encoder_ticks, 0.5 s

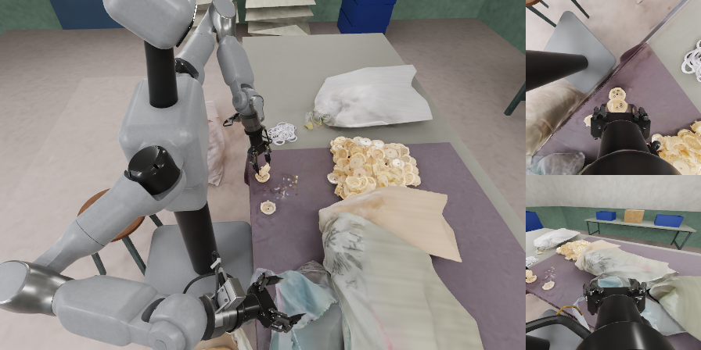R joints -131 51 110 122 51 -33 -53, 306 -444 254, 76 33 -56, 40 -92 2, 88. L joints 121 26 -64 -141 71 -37 29, 274 152 61, 19 -22 -96, 72 70 -2, 59. Camera 216 -725 991, 4 67 -74, 100 -6 0
555,2632,3304,3436,2625,1677,1450,88,3425,2344,1323,447,2859,1631,2383,59

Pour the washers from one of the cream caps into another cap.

555,2632,3304,3436,2625,1677,1450,88,3356,2394,1404,474,3043,1626,2191,49
